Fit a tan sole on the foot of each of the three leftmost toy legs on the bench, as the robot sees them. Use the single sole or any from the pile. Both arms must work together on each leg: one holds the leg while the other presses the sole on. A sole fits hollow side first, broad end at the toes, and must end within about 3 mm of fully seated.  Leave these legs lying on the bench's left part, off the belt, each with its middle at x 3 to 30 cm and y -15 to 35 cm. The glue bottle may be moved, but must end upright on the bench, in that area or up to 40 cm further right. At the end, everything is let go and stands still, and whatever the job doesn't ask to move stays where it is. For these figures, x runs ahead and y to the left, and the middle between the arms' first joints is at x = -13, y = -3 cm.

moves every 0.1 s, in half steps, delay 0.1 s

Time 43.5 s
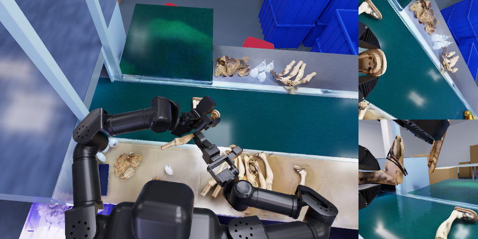C561 R517735365447514584500599484021e617705272 L540722382563559550559506419044e421690336

L484516488499498496490
L488512490
L491510491502498498490
L491508493
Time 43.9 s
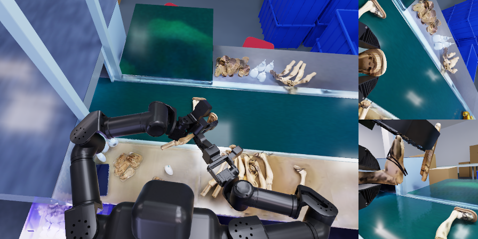C561 R517735365447514584500599484021e617705272 L537725380564558551560505420044e417693335

L492508491500498498490
L491508493
L493508493499500496490
L495504497
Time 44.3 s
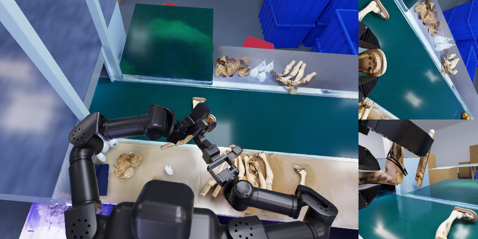C561 R517735365447514584500599484021e617705272 L536727378564557552561504421044e415695335

hold
L500496500
L500496500
hold
L502494498515502504490
L503490495527504506490
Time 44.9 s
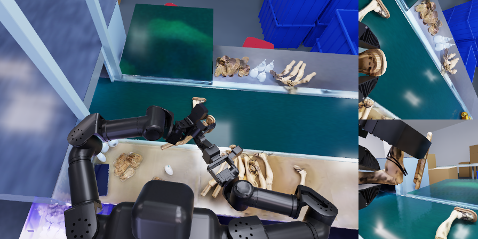C561 R517735365447514584500599484021e617705272 L536727378564556553561505421044e414696335

L495494485517504503490
L485498482
L478498487497498505490
L480498489493496509490
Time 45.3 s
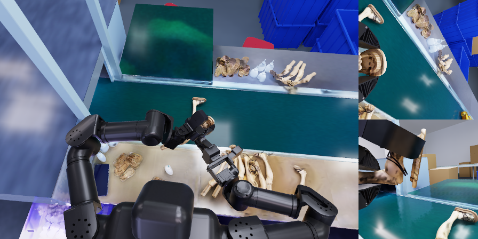C561 R516734365447513584500599484021e617705272 L534726376564552556559514420044e413695334

L480496491494496511490
R504502501 L480498491494496511490
R511502504 L480498489494498511490
R515506508 L480500489494498511490
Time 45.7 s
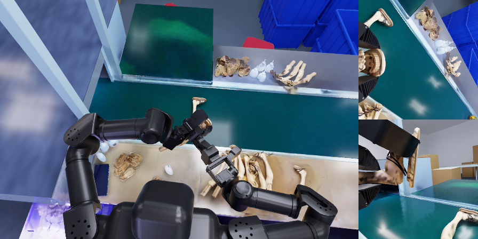C561 R514734364445513582500599484021e617705273 L531725374559559555560513421044e413692334

R520506511499506496490 L485502492495500509490
R523508515499506496490 L487504492499500506490
R518506511 L485504494
R516504510 L481504493499498504490
